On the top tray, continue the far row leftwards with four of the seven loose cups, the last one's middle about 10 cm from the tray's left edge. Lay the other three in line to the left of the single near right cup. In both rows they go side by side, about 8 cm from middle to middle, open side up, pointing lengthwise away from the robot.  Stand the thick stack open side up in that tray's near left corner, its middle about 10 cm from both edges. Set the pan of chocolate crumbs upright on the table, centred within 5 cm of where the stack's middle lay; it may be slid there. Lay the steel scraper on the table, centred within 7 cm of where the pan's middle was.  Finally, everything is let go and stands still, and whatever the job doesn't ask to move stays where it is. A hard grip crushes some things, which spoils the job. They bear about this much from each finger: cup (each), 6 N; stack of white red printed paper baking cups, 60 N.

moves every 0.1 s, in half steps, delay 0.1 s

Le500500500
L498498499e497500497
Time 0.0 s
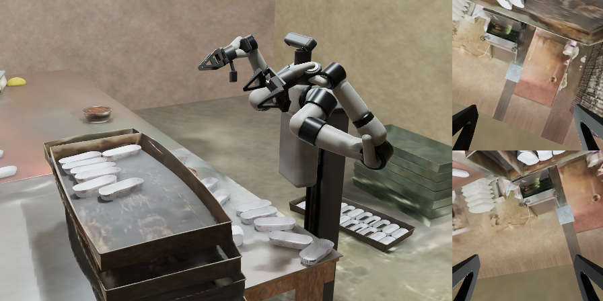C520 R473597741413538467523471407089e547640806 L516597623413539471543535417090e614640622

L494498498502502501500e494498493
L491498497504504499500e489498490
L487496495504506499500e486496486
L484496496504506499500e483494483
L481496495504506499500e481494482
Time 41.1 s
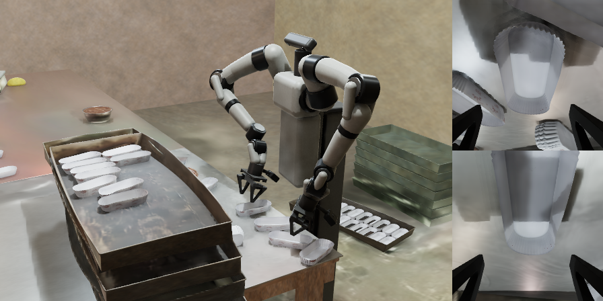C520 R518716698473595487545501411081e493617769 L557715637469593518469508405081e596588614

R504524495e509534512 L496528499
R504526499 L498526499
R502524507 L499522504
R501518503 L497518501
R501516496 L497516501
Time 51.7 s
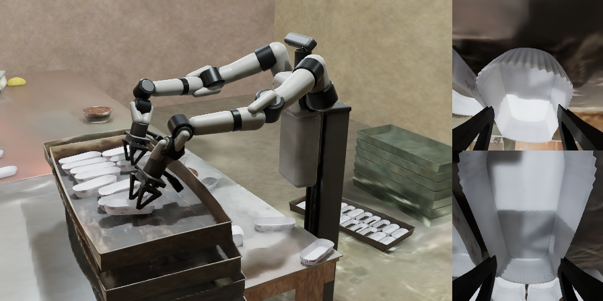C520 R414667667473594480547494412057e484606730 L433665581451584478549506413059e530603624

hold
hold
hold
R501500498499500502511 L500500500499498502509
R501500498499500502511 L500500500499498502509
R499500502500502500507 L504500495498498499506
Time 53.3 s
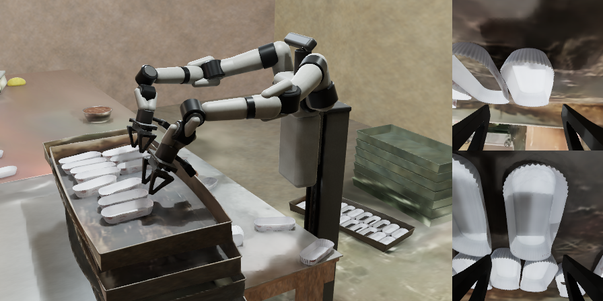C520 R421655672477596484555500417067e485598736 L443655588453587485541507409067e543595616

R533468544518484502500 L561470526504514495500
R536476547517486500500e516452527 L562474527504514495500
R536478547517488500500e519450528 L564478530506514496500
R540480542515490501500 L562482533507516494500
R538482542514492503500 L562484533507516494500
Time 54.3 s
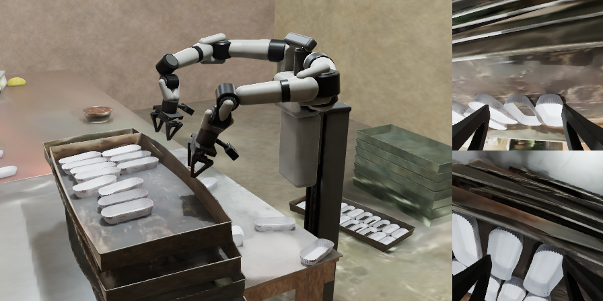C520 R441651694475596508567524430067e493580752 L474649604460592504517511402067e570583611

R533516544507512509500 L560508533505512498500
R533520544505514508511 L559512532504510501515
R532524541503512510511 L556514533501510503515
R531528543501512509507 L554520533501510503509
R529530543500512506500 L550522531503508503500
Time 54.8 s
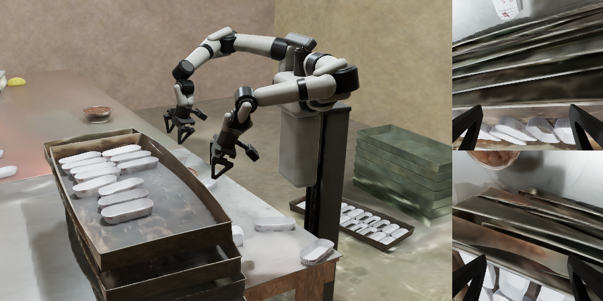C520 R450657704468594515558531424077e499575763 L490653613463592510507514401081e583580612

R527532544500512506500 L550530533504506506500
R525532543499510508500 L548536532502504505500
R524534545498506506500 L545542534502504505500
R525534543496506505500 L541546532502502507500
R524536541495504502500 L541548534502500507500
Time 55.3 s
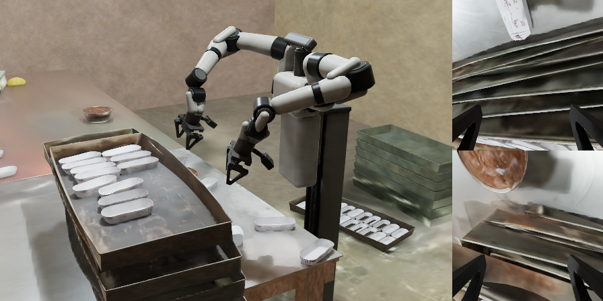C520 R457665714464592517549534420078e504575773 L501662622459590513502515401082e593579614

R528540540494500500500 L540550532502500507500
R525540541492498499500 L536550530499500508500
R527540544492496497500 L538552531498498506500
R525538543492494497500 L536552535498496506500
R525538541491492495500 L533550533497496508500
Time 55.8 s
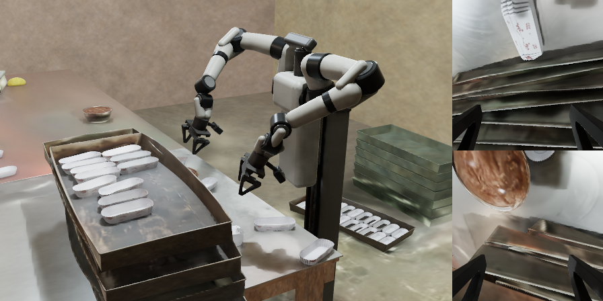C520 R462674725463592512550530419078e510577782 L510674630453587512501514401082e600580616

R525538543491488495500 L536550535498496506500
R523538542491488495500 L536548536499496504500
R525540543490486492500 L537546539497494503500
R524538541490484492500 L539544540497494503500
R524538545490484492500 L541540545498496499500
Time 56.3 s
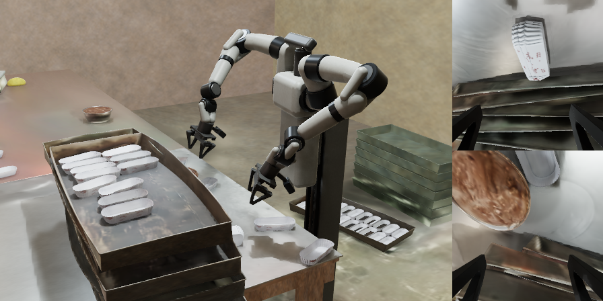C520 R467684735466594501560522423078e516579789 L519687639449586508504511401082e602582616

R525538543490484492500 L542536543496496499500
R524538545492484493500 L540532547496496499500
R521538546492482493500 L543532550497496497500
R522538544490482492500 L542528549495498496500
R522540544491482490500 L543528552495498496500
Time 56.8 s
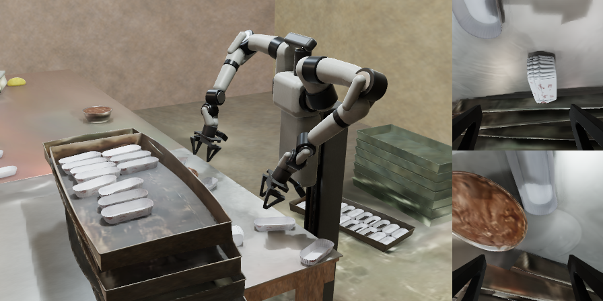C520 R472693746472595488573513433078e521581794 L531696649451587501509506401082e601585616

R522542544493480491500 L541528551497496497500
R523542542493480491500 L543528552498496495500
R518526526494488493500 L524516534
R516524521496490494500 L521516531501500496500
R515526518496488494500 L522518527499500497500
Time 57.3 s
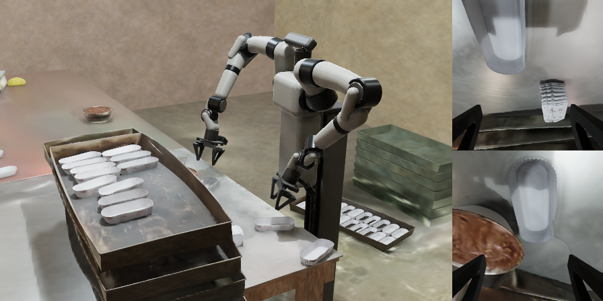C520 R476701755480595478583505444078e521584795 L540702659454589496512502401082e598591613

R516530525498488495500 L531522533499500496500
R519522513498492495500 L521516518
R513518505498494495500 L511514510
R510516502497494497500 L512518509498500499500
R511518504499496497500 L516520510
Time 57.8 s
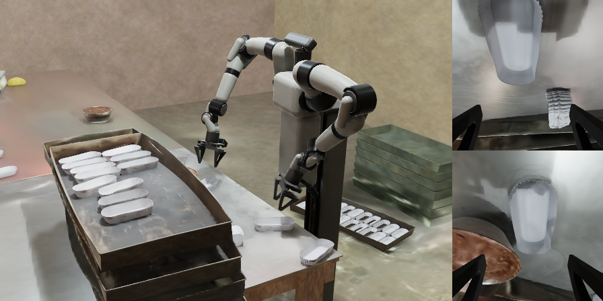C520 R478706759483595475586502449078e520586795 L544705663455589495512501401082e594595611

R512516502499496496500 L513516511
R509516503499496496500 L510514508501500498500
R510514502497494497500 L510514508
R510514502499494497500 L510514508
R512514502 L508512507498500499500
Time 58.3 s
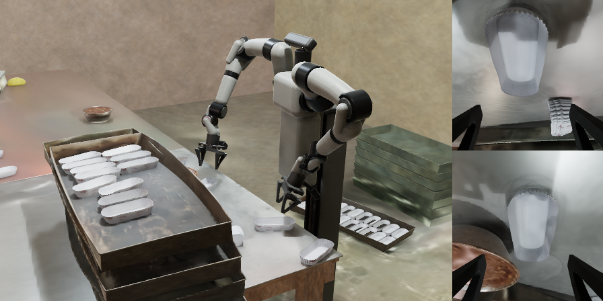C520 R479709761484595474587501451078e518587795 L547709665456590495513501401082e591599609

R509510499 L507508505
R507504498 L503504503
R505502498 L504502501
R505502498
R505502498
R503502497
hold
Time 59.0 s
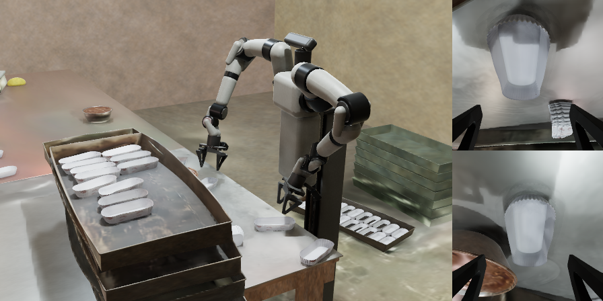C520 R480710761485595474587500451078e518588795 L548710666457590494513500401082e590602609

hold
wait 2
R503524499 L502524507
R504542499 L504542512500502500500
R506538502 L504534512
R497530501 L499526508
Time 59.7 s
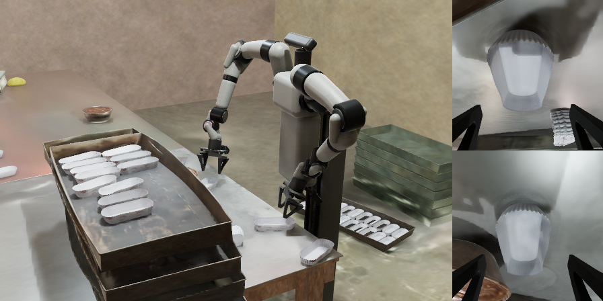C520 R482716761488596473588498453078e515591794 L549715667457590494512500401082e587607608

R489526500 L495526502
R487524500 L497526501
R497522501 L501520503
R493518502 L498518499
R490516498 L498516499
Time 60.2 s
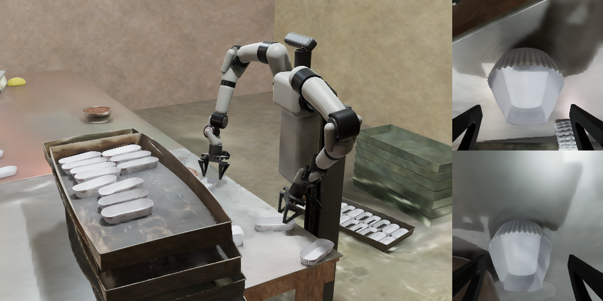C520 R482722761488596473588498453078e511595793 L549721668456590495511500401082e584613608

R492512499 L498512499
R494510500 L498512499
R491512501 L498514499
R491512501 L500512500
R491506501 L501506498
